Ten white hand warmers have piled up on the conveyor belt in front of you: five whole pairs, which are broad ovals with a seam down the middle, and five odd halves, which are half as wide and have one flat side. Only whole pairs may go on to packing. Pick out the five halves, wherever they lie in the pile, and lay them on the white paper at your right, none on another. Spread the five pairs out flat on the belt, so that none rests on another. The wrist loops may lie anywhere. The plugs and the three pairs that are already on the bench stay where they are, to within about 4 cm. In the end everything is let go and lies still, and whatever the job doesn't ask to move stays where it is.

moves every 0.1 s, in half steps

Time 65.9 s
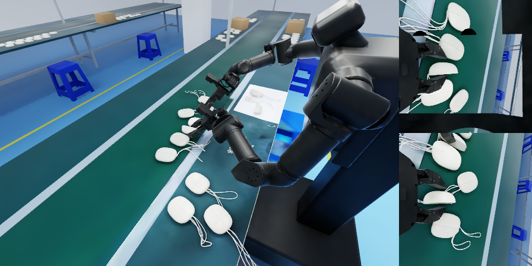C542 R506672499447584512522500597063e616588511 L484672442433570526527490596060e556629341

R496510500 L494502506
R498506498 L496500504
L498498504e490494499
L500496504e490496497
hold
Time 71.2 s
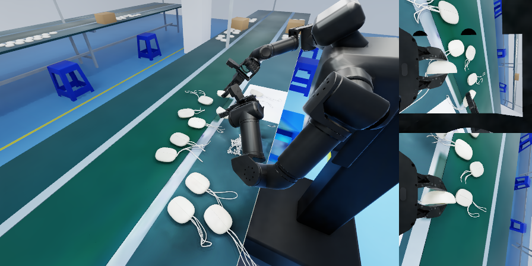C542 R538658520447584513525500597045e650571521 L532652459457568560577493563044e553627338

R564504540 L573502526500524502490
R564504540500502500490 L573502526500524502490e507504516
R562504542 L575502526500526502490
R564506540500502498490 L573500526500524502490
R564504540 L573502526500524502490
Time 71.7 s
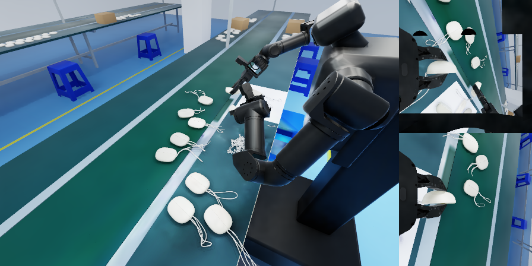C542 R553658530447584514526501596045e663563519 L550653466470568567589495545044e553627341

R564504540500504498490 L573500526500526500490
R564504540 L571502524500526502490
R564504538 L571502526500524502490
R564504540 L573504524498524502490
R564506540 L573502524500524502490
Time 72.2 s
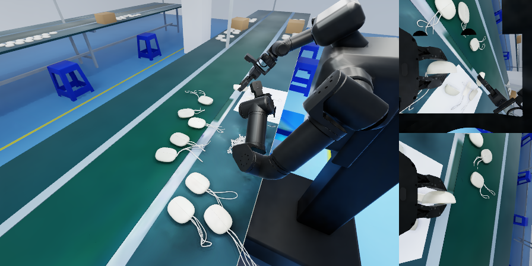C542 R568658540448584514527501596045e673556516 L568653472485568572597496524044e552626348

R566506542500504498490 L571502524500524502490
R566506542 L573504524498526502490
R564504542 L571502524500526502490
R566504542 L571502524500524502490
R566504542502504498490 L571504524498524502490
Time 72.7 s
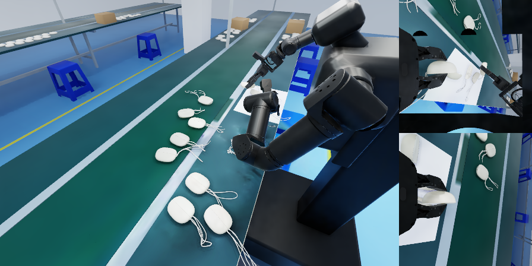C542 R584658551448584515529500596045e680550512 L586654478501568573600497502044e551624357

R566506542 L571504524500526502490
R564506540 L567506524500526504490
R566506542500502498490 L567508522498524502490
R566514540 L563512520500524502490e487476543
R566520540500504498490 L557518517500524504490e486474539
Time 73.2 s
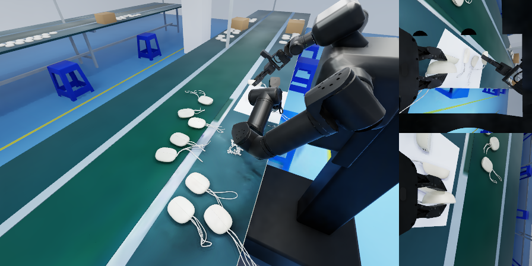C542 R599659561448584517531500595045e683547510 L603656484516569571598498480044e549620367

R564522538 L553522517500524504490
R554536533 L551536517500524502490
R547550527 L543554513498524504490
R539558516498502498490 L539560510498522504490
R524552507 L528552508500514502490
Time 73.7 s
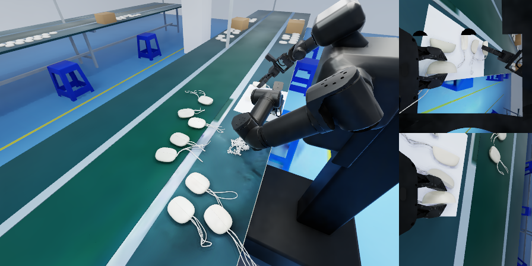C542 R610668569449584518533499594045e682549511 L614666488529569567592500461044e549616375

R512546501 L516550503498510502490
R502530496 L508536498
R502518494 L504522500
R500508496498500498520 L504510500500500500522
R500506496498500498520 L504506498500500500522
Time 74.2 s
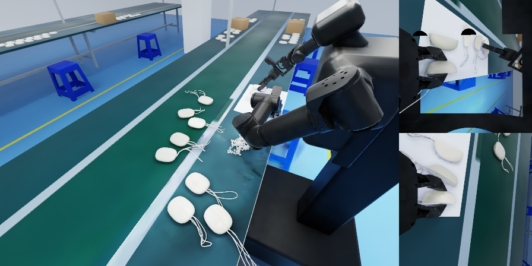C542 R611673569450585518533500594051e680552512 L615672488530570565591500458050e549616376

R498502496500500500517 L506500498500500500519
R498502496500498500508 L506500498500500500508
R506472492 L501470488
R517442491 L495442478
R526416496 L484420469e479498475
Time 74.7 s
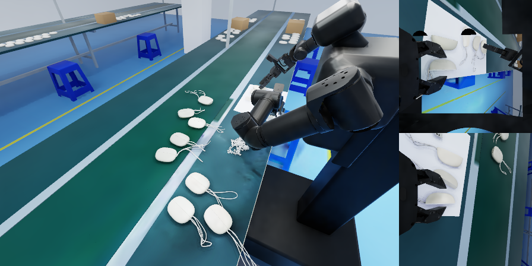C542 R613666567451585517532500595063e683547509 L614665484530570564591500458064e547615374

R532408494 L476414461e478500469
R533416492 L480426461
R533426492 L484438465
R518460495 L489468481
R506486500 L496488498
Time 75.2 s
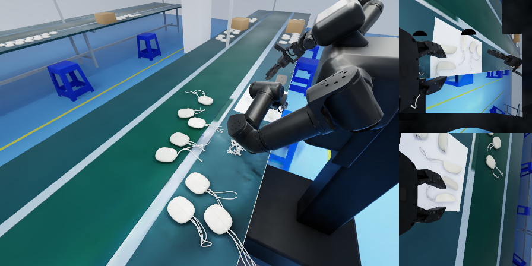C542 R620650566450585518533500595063e691536501 L611651476531570565591500458064e543615369

hold
hold
hold
hold
hold
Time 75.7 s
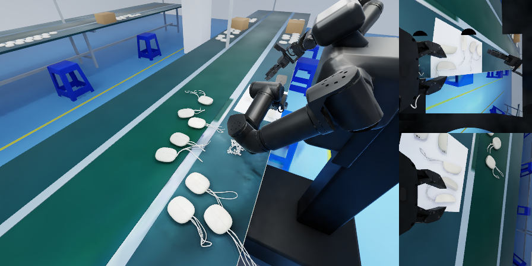C542 R620650566450585517532500595063e691536501 L611651476531570565591500458064e543615369

hold
hold
hold
hold
hold
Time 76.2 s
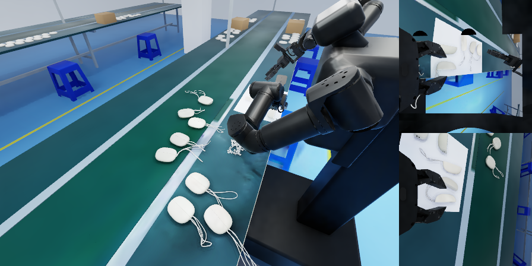C542 R620650566450585517532500595063e691536501 L610651476530570565591500458064e543615369

hold
hold
hold
hold
hold
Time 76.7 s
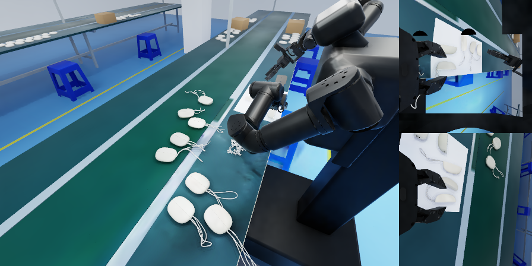C542 R620650566450585517532500595063e691536501 L610651476530570565591500458064e543615369

done
